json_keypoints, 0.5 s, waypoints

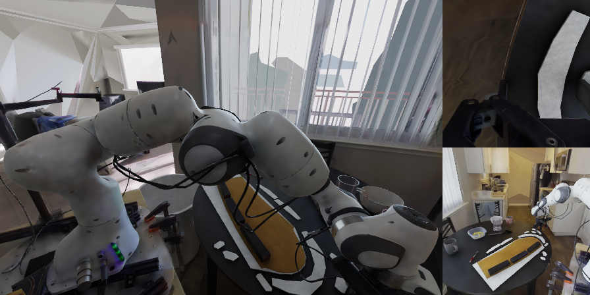R 549 -494 10, 0 1 -100, 34 94 1, 77. Camera 57 -507 627, 52 76 -39, 83 -56 0
{"arm": {"points": [549.2, -494.8, 130.3, 532.5, -539.1, 9.8, 565.5, -448.0, 10.7]}}

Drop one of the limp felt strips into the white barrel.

{"arm": {"points": [548.8, -494.0, 132.0, 541.4, -512.8, 11.8, 556.0, -472.7, 12.2]}}
